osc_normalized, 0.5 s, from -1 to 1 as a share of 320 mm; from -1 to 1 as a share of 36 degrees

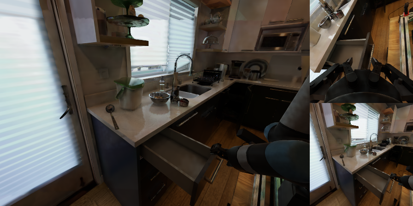R 290 114 44, 49 -51 -71, -87 -26 -42, 64. Camera 238 585 432, 62 -69 -37, -74 -67 2

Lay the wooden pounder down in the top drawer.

[0.158, 0.002, 0.151, -0.245, -0.112, 0.229, -0.50]
